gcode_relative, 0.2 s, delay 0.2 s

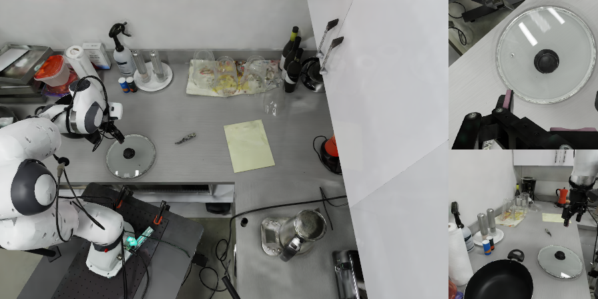R 358 159 242, -2 -2 -100, 31 95 -2, 88. Camera -43 -504 1328, 42 16 -89, 35 -93 0

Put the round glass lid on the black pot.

G91 G1 X-0.2 Y0.0 Z-20.7 A-0.1 B-0.1 C0.0 S87.6
